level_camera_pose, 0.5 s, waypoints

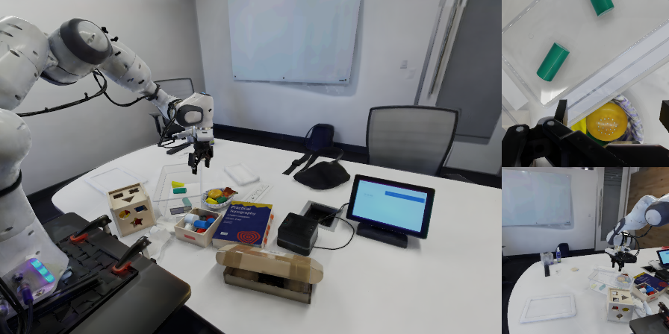R -249 512 990, -15 99 -4, 45 11 89, 88. Camera 660, -2 45 89, 100 4 0
R438628497485599496545511589088

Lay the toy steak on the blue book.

R466638489499600495569504572088
